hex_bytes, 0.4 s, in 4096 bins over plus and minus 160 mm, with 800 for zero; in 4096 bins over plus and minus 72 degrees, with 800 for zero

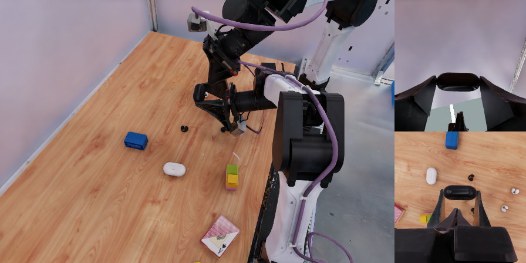R 36 438 506, -70 71 4, 11 6 99, 0. L 17 504 508, -95 30 12, -14 -6 -99, 68. Camera 700, 0 79 61, 100 0 0

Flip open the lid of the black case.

8048087F37F87FD804FEB7F07FF7FF8008068036B0
